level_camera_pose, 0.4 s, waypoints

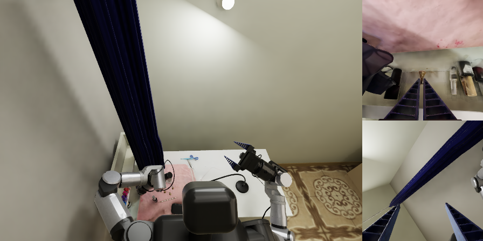R 238 747 490, -83 -38 40, -55 60 -58, 84. L -292 1126 458, -55 83 12, -16 4 -99, 8. Camera 1184, -1 73 68, 100 1 0
R560687373417462540445560442084 L427781364445583512484504401008

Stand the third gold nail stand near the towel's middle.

R560687373417462540445560442085 L428780363447584512484504401002
